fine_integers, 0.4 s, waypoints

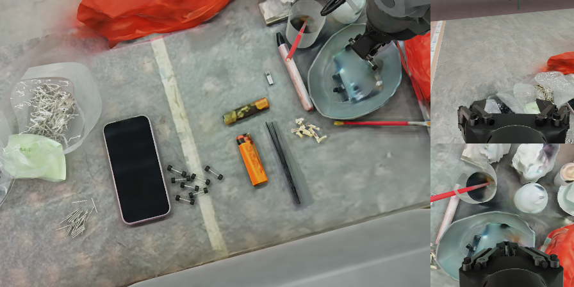R 387 -339 25, 0 0 -100, 48 -88 0, 7. L 291 331 220, 77 -21 -60, -25 -97 2, 89. Camera 110 -20 1092, 19 -5 -98, -26 -97 0
38725,-33899,2469,30405,7748,-65,728,29127,33106,22010,26731,-3244,13393,8940

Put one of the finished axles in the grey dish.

38818,-33990,1828,30392,7865,-26,1966,29127,33106,22010,26731,-3244,13393,8940
